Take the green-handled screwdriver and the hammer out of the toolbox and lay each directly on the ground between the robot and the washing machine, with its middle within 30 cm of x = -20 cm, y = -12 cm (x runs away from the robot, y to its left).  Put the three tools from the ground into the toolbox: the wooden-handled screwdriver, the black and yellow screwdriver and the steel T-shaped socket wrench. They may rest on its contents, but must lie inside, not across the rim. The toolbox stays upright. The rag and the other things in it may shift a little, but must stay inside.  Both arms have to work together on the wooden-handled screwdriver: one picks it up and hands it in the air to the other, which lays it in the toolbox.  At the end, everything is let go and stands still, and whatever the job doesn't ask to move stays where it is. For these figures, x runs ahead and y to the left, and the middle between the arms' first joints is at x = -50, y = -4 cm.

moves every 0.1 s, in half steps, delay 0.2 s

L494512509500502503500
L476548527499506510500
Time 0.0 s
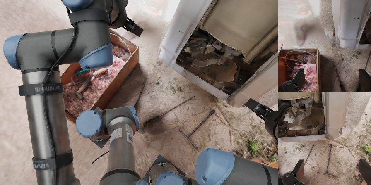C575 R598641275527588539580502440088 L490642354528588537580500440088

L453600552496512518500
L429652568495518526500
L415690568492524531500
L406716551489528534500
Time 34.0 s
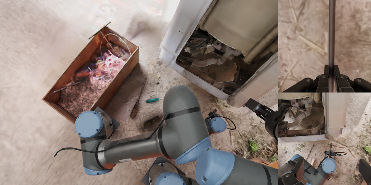C575 R598641275527588539580502440087 L595799269499600500568501427010

L451460536493502504490
L395424565486504512490
L341396580478504517491
L300382571469504517491
L280382543463502515490
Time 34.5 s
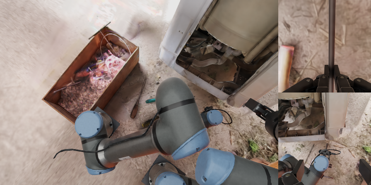C575 R598641275527588539580502440087 L583790277494600494567500425010

L282390509462500510490
L307410480465500505491
L348434467472498500491
L406462470482498499490
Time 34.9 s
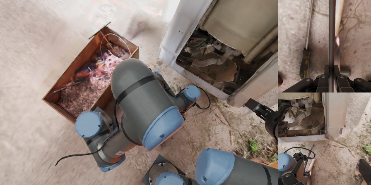C575 R598641275527588539580502440087 L544770283485595472566489426010

L460484484492498500490
L493496496
hold
hold
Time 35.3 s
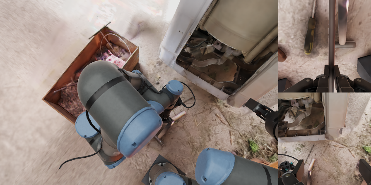C575 R598641275527588539580502440087 L528763279485591462567481428010

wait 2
L497498511501500499490
L492496545507498496490
L480490595515494493490
L464482643522490491490
L438474679530486492490
L405466704537484497490
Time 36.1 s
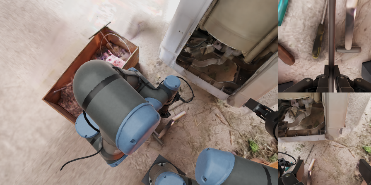C575 R598641275527588539580502440087 L526762290489594467568483429010

L369456713540482502490
L333446706541480509490
L302438687541476515490
L277434657538474521490
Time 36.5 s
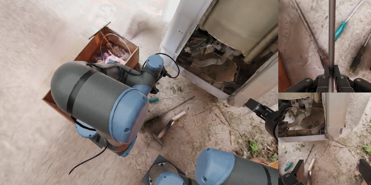C575 R598641275527588539580502440087 L507755327492599489575498434010

L267430622533474526490
L269428583526474531490
L289432548520474531490
L319440520515478525490
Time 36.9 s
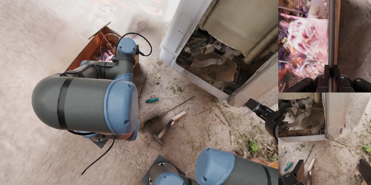C575 R598641275527588539580502440087 L467743354479597510583523449010

L363454503509482520490
L415470496504490513490
L463488498503494506490
L492496500
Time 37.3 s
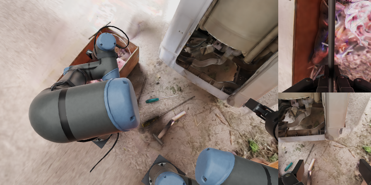C575 R598641275527588539580502440087 L436732359463592514584540463010

L500500500
hold
hold
L496512501499500499490
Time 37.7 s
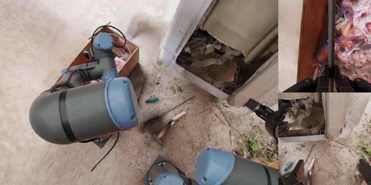C575 R598641275527588539580502440087 L433731358461591514584541465010

L486544503497496492490
L472590503495492482490
L462628499497488472490
L456648491499484466490
L460650481502482466490
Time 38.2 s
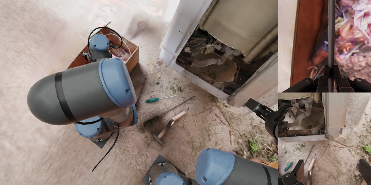C575 R598641275527588539580502440087 L430742359467594512588535467010

L468638472505482466490
L481614471507486470490
L488584475508488474490
L494552483507492484490
